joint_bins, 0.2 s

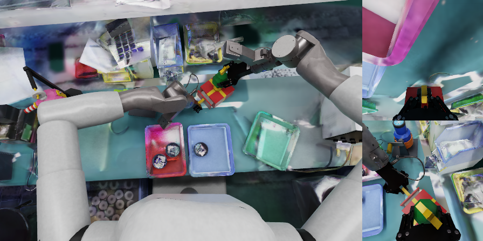R joints 97 44 -118 -76 60 9 50, 505 -127 155, 8 63 -77, 99 -12 0, 50. L joints -80 20 106 -86 79 -44 -20, 438 -38 38, 24 -32 -91, 79 61 0, 12. Camera 138 3 855, 27 4 -96, 1 -100 -4

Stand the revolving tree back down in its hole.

128 128 128 128 128 128 128 26 128 126 128 131 128 128 129 0
